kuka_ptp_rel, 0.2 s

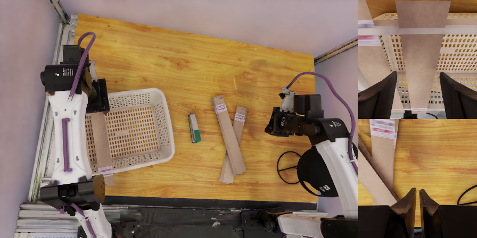R joints 3 104 87 -60 2 7, 358 -291 122, 22 -3 -97, -8 -100 1, 4. L joints 5 135 135 -89 -1 -5, 419 339 128, 1 0 -100, 17 -99 0, 56. Camera 302 198 827, 13 -19 -97, -2 -98 19

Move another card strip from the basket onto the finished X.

R: GRIP(4.3)
L: PTP_REL {A1 -0.11, A2 -0.52, A3 -1.99, A4 1.37, A5 -0.06, A6 -0.11}
L: GRIP(57.3)
